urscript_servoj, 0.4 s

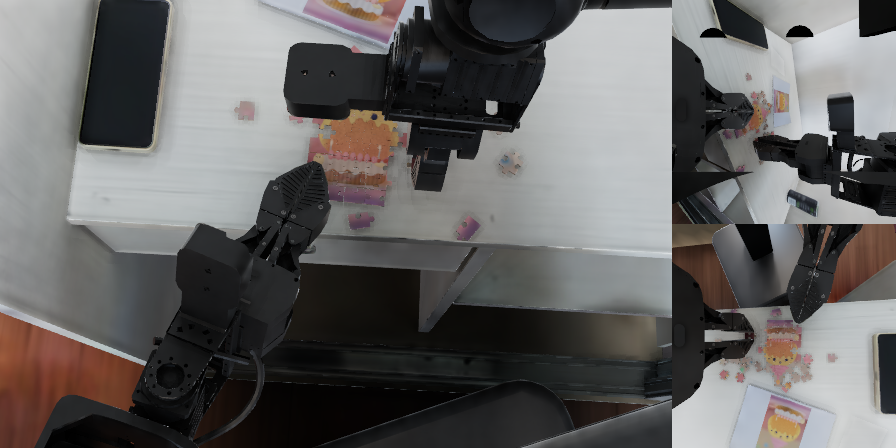R joints -77 -37 91 -104 -95 81 -18, 367 -127 35, 0 0 -100, 92 -38 0, 14. L joints 18 24 -25 -128 6 32 -8, 375 -13 60, 68 -59 -43, -65 -76 0, 0. Camera 149 33 797, 24 -7 -97, -30 -95 0
servoj([-1.3525, -0.6419, 1.5811, -1.8139, -1.6581, 1.4062, -0.3054]) # right
rq_move(222) # right
servoj([0.3204, 0.4126, -0.4315, -2.2359, 0.1013, 0.5519, -0.1422]) # left
rq_move(255) # left

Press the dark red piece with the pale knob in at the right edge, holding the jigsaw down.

servoj([-1.4290, -0.6363, 1.6982, -1.7986, -1.7595, 1.3053, -0.3667]) # right
rq_move(229) # right
servoj([0.2891, 0.3995, -0.4489, -2.2053, 0.0985, 0.5516, -0.1527]) # left
